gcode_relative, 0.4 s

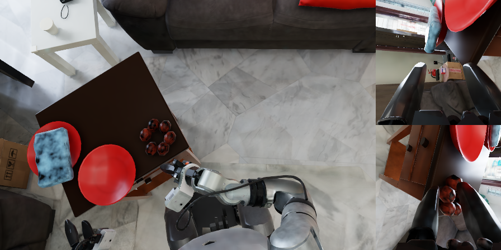R 237 69 823, 43 62 -65, 50 44 75, 22. L 173 353 815, 92 29 -25, -19 -24 -95, 49. Camera 137 -56 1615, 24 4 -97, -30 -95 -12

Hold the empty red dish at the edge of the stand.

T1 G91 G1 X4.2 Y50.4 Z7.1 A-5.5 B-2.8 C13.5 S22.3
T2 G91 G1 X30.7 Y15.5 Z2.4 A8.3 B-3.3 C-5.9 S48.7
